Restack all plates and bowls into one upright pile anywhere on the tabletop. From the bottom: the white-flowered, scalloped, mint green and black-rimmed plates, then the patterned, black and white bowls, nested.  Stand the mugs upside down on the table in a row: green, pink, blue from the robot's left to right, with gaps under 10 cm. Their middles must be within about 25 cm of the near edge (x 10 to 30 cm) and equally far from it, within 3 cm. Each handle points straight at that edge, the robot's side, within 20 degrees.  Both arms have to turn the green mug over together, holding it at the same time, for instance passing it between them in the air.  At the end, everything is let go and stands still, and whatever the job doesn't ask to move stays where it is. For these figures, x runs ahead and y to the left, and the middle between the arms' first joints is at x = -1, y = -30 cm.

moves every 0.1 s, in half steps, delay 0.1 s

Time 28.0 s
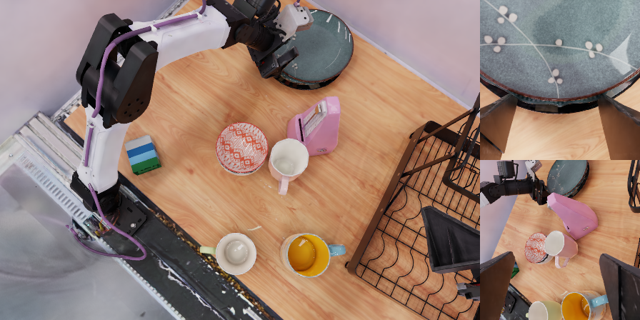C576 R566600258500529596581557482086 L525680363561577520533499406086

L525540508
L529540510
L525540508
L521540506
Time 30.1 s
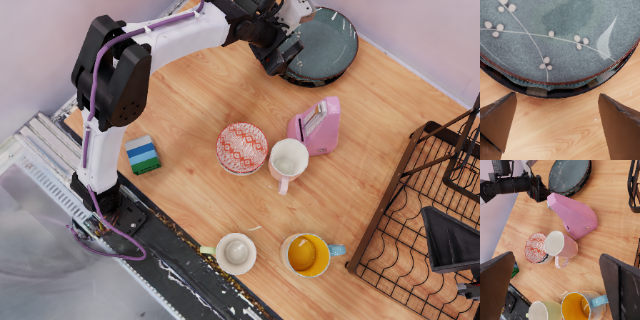C576 R566600258500529596581557482086 L527674361563575521543489411086

L478490490468456474460
L482482494470456473460
L486474496470456470460
L489472496472456469474
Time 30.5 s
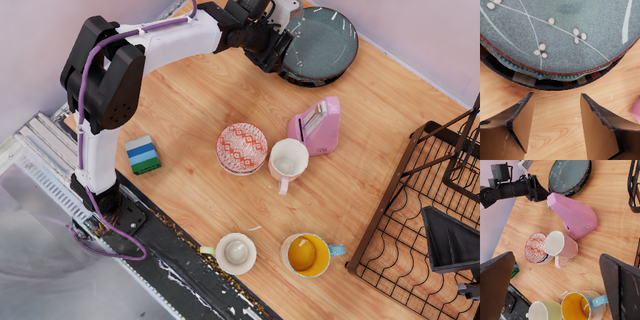C576 R566600258500529596581557482086 L525675358566572523558471424044

L488474495472454469479
L486478493473454471490
L486476496473454471500
L486474499473454471500
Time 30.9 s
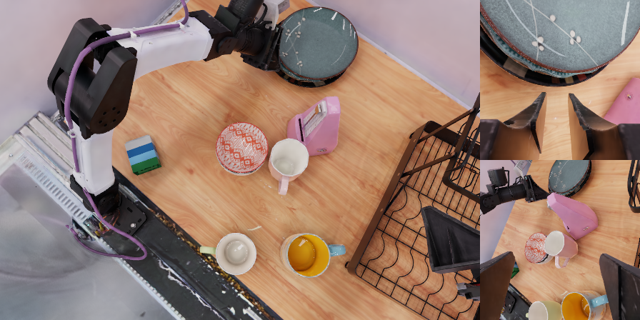C576 R566600258500529596581557482086 L525674356569567526567454441023

L486474502473454471500
L484476503473452471500
L483478504474452472500
L481480505474450472500
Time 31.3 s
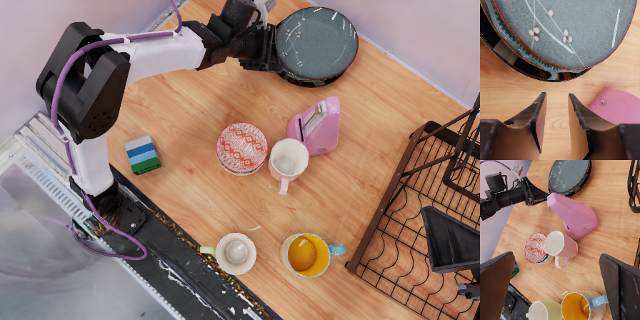C576 R566600258500529596581557482086 L525672354572563529569440459023

L481480505475450474500
L481480505475450474500
L483480504475450474500
L484480503475450474500
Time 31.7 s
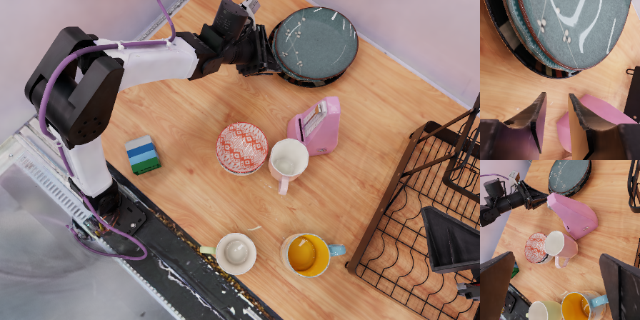C576 R566600258500529596581557482086 L524671353572559537567427486022

L484480503475450474500
L486482499475450474500
L489484496475452474500
L489486496475452474500
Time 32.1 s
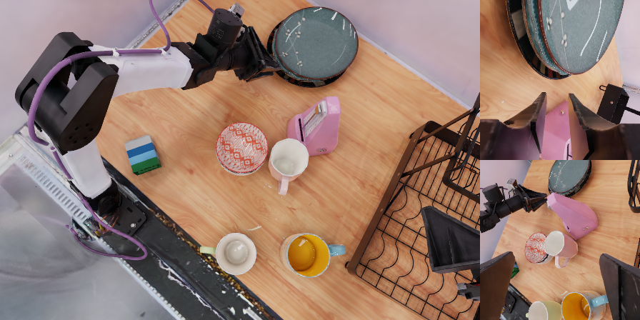C576 R566600258500529596581557482086 L523669352570556544558419510022

L497496505475452474500
L504508515475452476500
L508514522483464483500
L506526523489474491500
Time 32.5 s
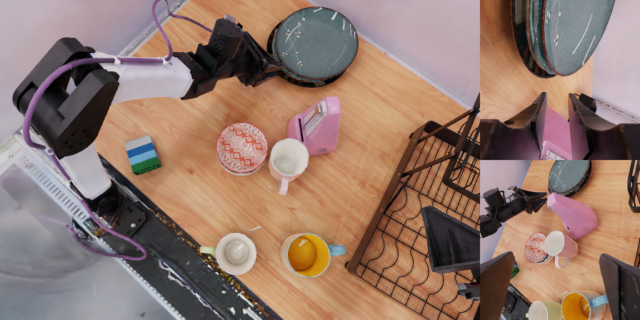C576 R566600258500529596581557482086 L526667352569552550544415529022

L502538524493482498500
L501536523498488501500
L505524522501490502500
L509516524504492502500
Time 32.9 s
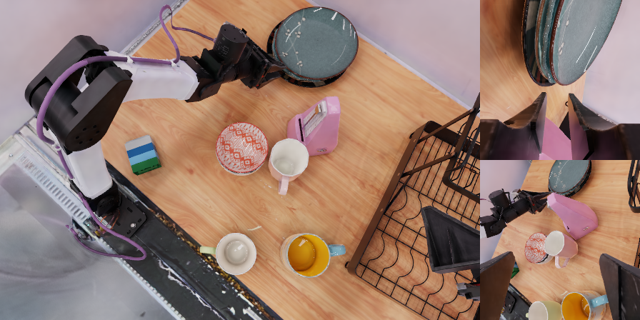C576 R566600258500529596581557482086 L526672353567554551542416535022

L509514524504494502500
L507516520504494502500
L500518516503494503500
L497514513503494503500
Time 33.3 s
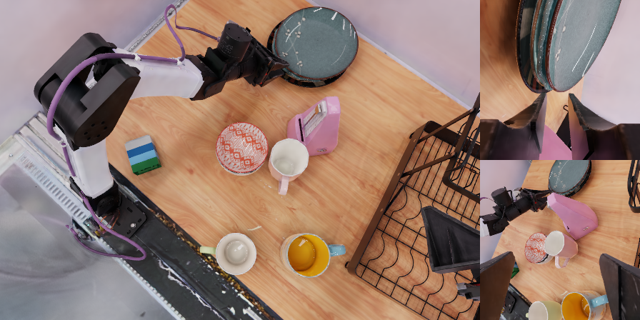C576 R566600258500529596581557482086 L529673355567553551541415535022

L496512511503494503500
L496510511504494502500
L496510511503494503500
L495512509503494503500
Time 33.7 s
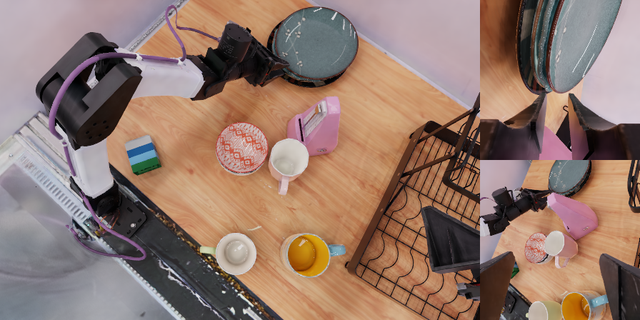C576 R566600258500529596581557482086 L529673355567553552540415534022

L494512508503496503500
L497508505
L497504503
L497504500
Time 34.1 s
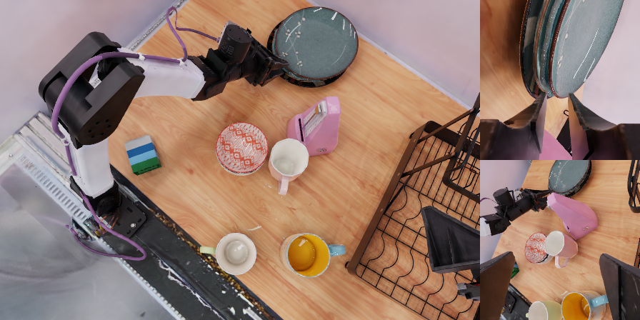C576 R566600258500529596581557482086 L528674357566553554540415535022

L497504500
L496504498
L497506497
L497504497
L497506497
L497506497
L497506497
L497504497
L496504498
L496504498
L496504498
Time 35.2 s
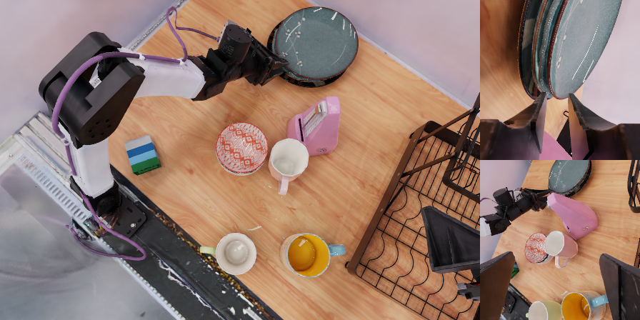C576 R566600258500529596581557482086 L528674357566553554540415534022

L497504500
L497504500
L497504500
L497504500
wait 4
L499496511495512509478
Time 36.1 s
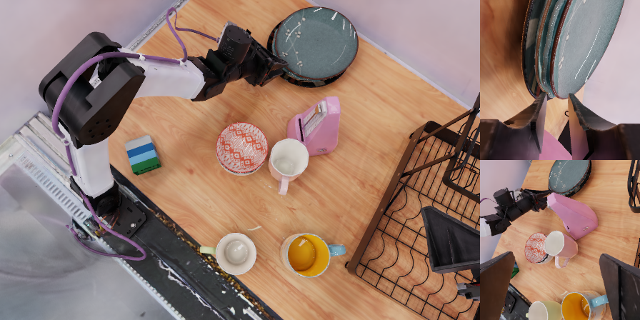C576 R566600258500529596581557482086 L528674356566553554540415534022

L496492524490522516478
L498484533486534524486
L496476542483540527500
L493484532479544531500
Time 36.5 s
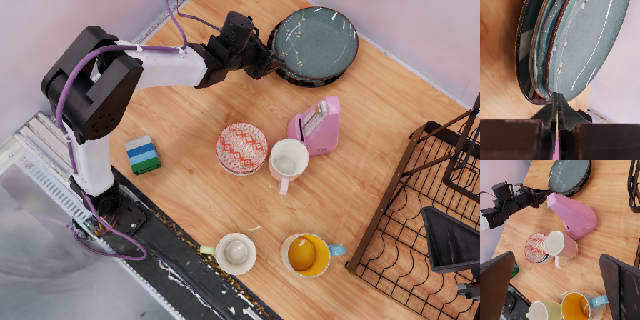C576 R566600258500529596581557482086 L529671363566559547550419532000

L492498515474548535500
L504518499469540541500
L514526491468530543500
L513528481471520537500
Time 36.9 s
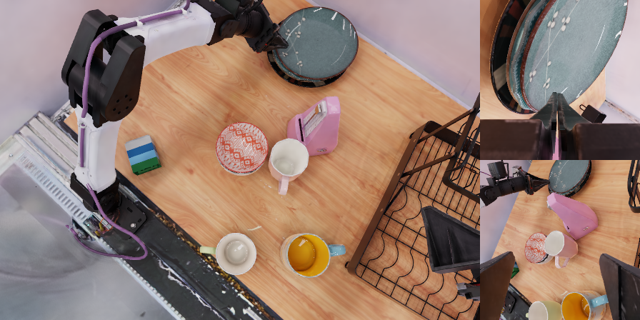C576 R566600258500529596581557482086 L532670371563571532566430527000

L502532475476512530500
L496534467479508525500
L501528470486506517500
L505516481492504512500
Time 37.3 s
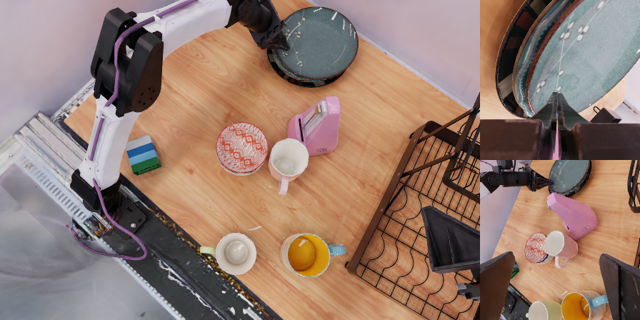C576 R566600258500529596581557482086 L532676370555581522575441530000

L504510486495502507500
L504504492
L506502495
L506506495
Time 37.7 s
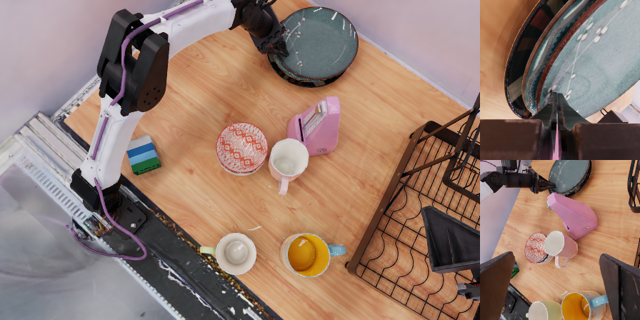C576 R566600258500529596581557482086 L532679369553583520576444531000

L506508495
L506508495
L505506493
L505504493
L505504493
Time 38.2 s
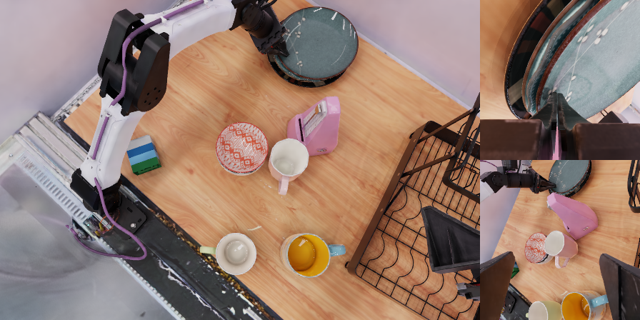C576 R566600258500529596581557482086 L532679369553582520576443531000

L504504492
L504504492
L504504492
L504504492
L502504496
hold
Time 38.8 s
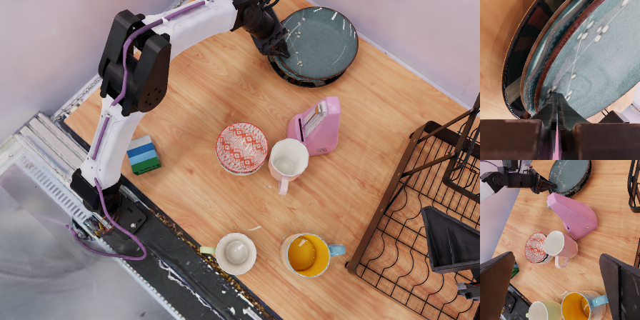C576 R566600258500529596581557482086 L533679368553583520577444530000

hold
hold
hold
hold
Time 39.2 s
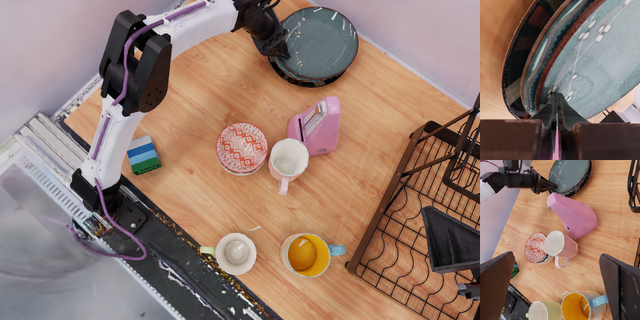C576 R566600258500529596581557482086 L533680368553583520577444531000

L492498499
L483498496
L478498492
L470494489
L470492486497500505500
L469492484495500507500
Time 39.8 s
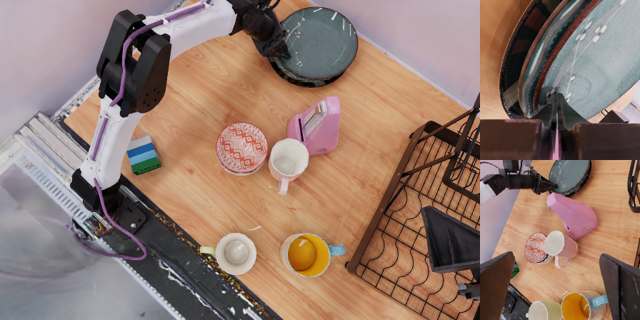C576 R566600258500529596581557482086 L533680368555580522575441529000

L465490483495500507500
L462490482494500508500
L459490482494500508500
L457490483494500508500
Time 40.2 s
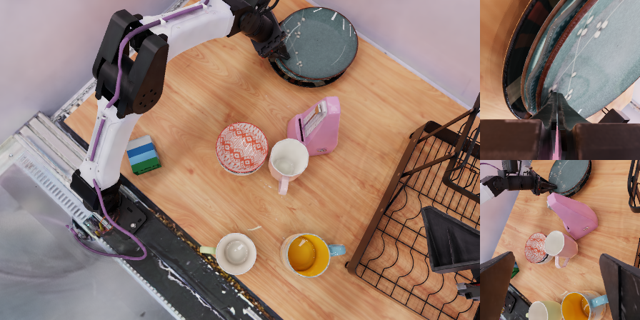C576 R566600258500529596581557482086 L532680367556580522575440528000

L457490483494500508500
L460492486494500508500
L465494490494498508500
L467494491494498508500
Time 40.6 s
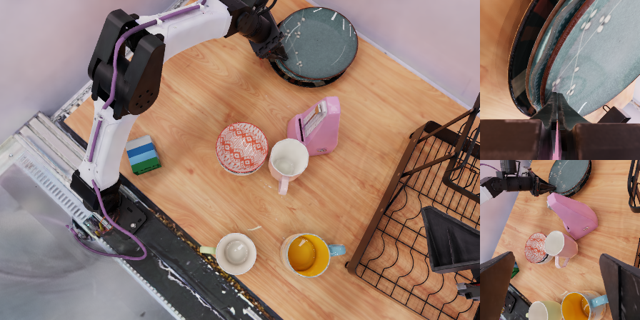C576 R566600258500529596581557482086 L531679366556580522575440528000

L467496491494498508500
L467496491494498508500
L470496492494498508500
L476498494494500508500
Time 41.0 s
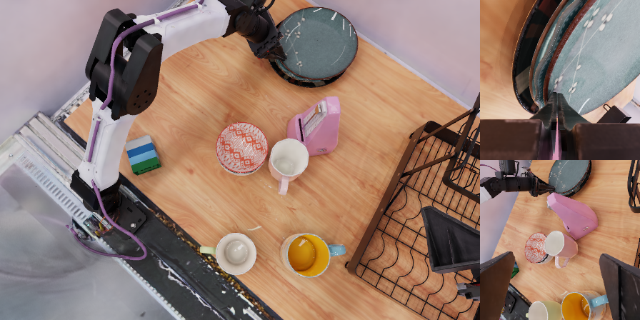C576 R566600258500529596581557482086 L530678366555581521575441529000

L485502494495500504500
L493504495
L496504495
L499506496
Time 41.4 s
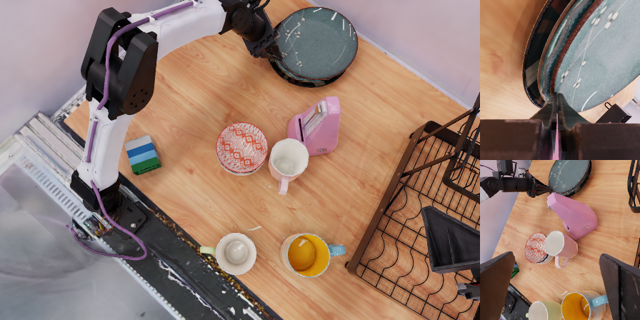C576 R566600258500529596581557482086 L528678365554582520576442530000

L497506497
L497506497
L497504497
L497506497
L499506498
L507500505
L523482518509500492500
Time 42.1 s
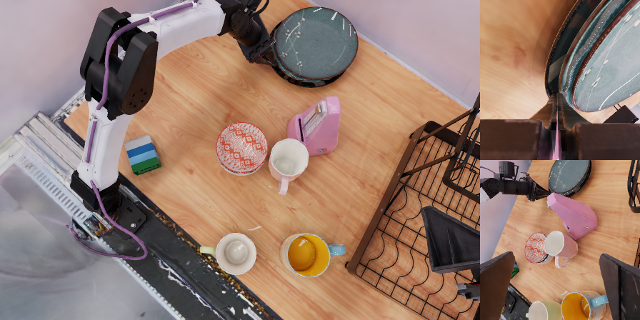C576 R566600258500529596581557482086 L524681362549586515580449533000

L526478522509500489500
L526478522509500489500
L525478521509500489500
L523482518508500491500
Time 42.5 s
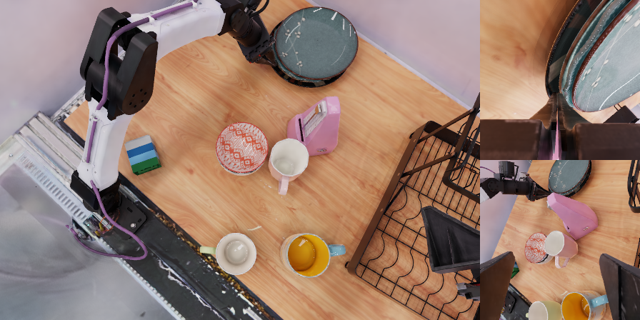C576 R566600258500529596581557482086 L525679364550585517578447532000

L515492508505500493500
L510500502
L504504499
L502506496
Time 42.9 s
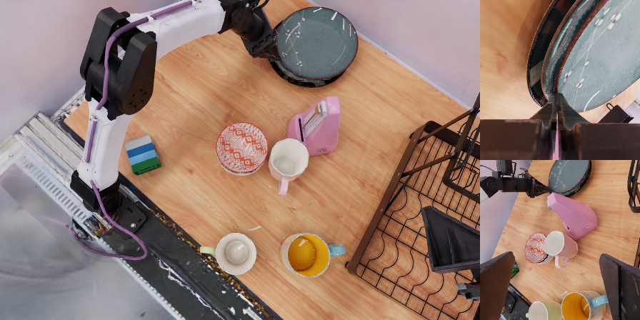C576 R566600258500529596581557482086 L527678366553582520577443530000

L499506496
L499504496
L507484499506502501500
L518464503514504498500
L546462514527508498500
L570462525539510496500
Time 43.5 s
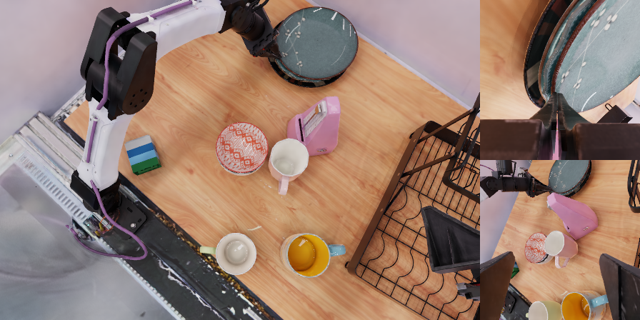C576 R566600258500529596581557482086 L528676367554581522576442528000

L565472521537510498500
L570486525540512498500
L570494530541510499500
L558490535538508499500
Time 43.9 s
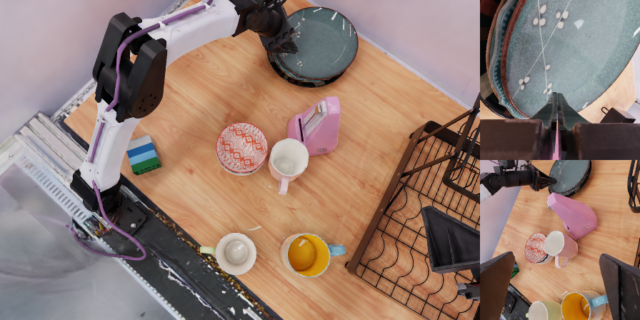C576 R566600258500529596581557482086 L539674369557576531576437515000

L568484537543508498500
L574480535546510496500
L565476534541508497500
L571480535544510497500
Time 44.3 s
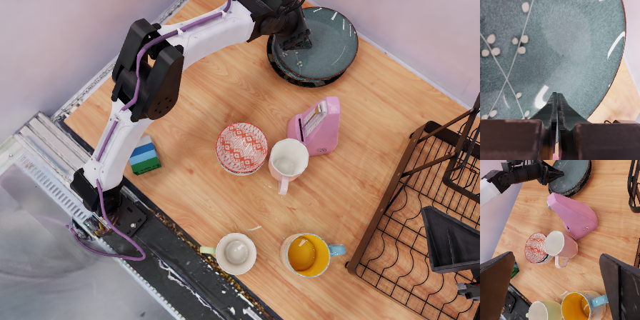C576 R566600258500529596581557482086 L548674373560570539575434502000

L575480534547510497500
L562478534541508497500
L550494526534506497500
L538506520526504499500
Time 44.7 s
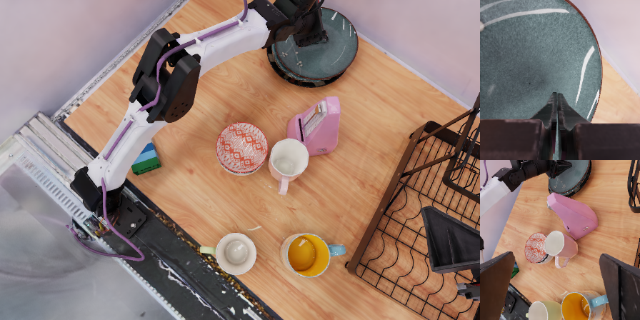C576 R566600258500529596581557482086 L559675376564561547574434487000

L531514521520502499500
L527520519516500497500
L519510510513500500500
L511502504510500499500
